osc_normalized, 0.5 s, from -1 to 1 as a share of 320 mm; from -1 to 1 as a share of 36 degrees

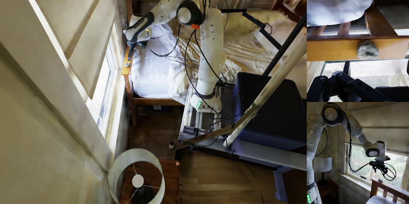R 615 -193 208, 27 7 -96, -24 97 0, 88. Camera 130 804 991, 17 -60 -78, -96 -27 0

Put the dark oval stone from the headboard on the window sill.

[-0.001, 0.002, -0.001, -0.002, 0.008, -0.004, -1.00]
